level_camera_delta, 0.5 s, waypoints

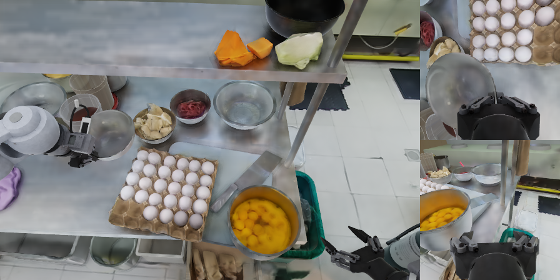R 337 736 221, -29 56 77, 94 3 33, 89. L -346 698 435, 4 94 35, -17 35 -92, 4. Camera 882, 0 81 58, 100 0 0

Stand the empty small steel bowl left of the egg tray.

R500500500500500500501 L449562430489485499496
